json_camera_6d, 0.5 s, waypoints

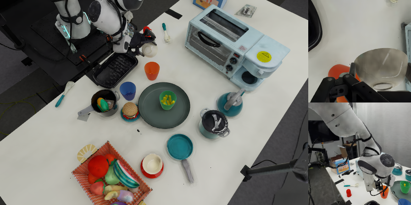R -24 -260 968, 54 17 83, 74 -56 -37, 79. Camera 880, 1 -45 -89
{"arm": {"position": [-0.024, -0.260, 0.968], "rotation": [-0.402, -0.810, 0.426, 0.742, -0.561, -0.367], "gripper": 0.079}}

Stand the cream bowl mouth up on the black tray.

{"arm": {"position": [-0.122, -0.237, 0.974], "rotation": [0.013, -0.998, -0.069, 0.847, 0.048, -0.530], "gripper": 0.039}}
